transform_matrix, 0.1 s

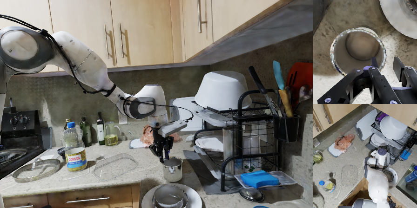R 602 -116 113, 10 -1 -99, -99 6 -10, 31. Camera 88 -642 457, 68 73 -12, 72 -69 -8
matrix: -0.065 -0.993 0.102 0.602 -0.998 0.065 -0.006 -0.116 -0.001 -0.103 -0.995 0.113; gripper: 0.031

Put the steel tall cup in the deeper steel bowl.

matrix: -0.066 -0.992 0.103 0.600 -0.998 0.066 -0.007 -0.116 0.000 -0.103 -0.995 0.113; gripper: 0.030
